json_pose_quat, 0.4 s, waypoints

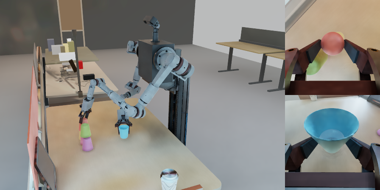R 338 103 67, 21 79 -58, 97 -26 0, 65. L 606 -11 165, 24 -24 -94, -70 -71 0, 57. Base. Head 0 50. Camera 807 1665 956, -34 -87 -34, -93 37 0
{"right": {"position": [0.338, 0.103, 0.067], "rotation": [0.278, -0.704, -0.542, -0.364], "gripper": 0.065}, "left": {"position": [0.606, -0.011, 0.165], "rotation": [0.068, 0.912, -0.371, 0.161], "gripper": 0.057}, "base": [0.000, 0.000, 0.000], "head": [0.000, 0.874]}

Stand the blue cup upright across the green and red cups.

{"right": {"position": [0.355, 0.099, 0.083], "rotation": [0.279, -0.704, -0.542, -0.364], "gripper": 0.025}, "left": {"position": [0.607, -0.010, 0.157], "rotation": [0.063, 0.912, -0.372, 0.161], "gripper": 0.072}, "head": [0.000, 0.871]}
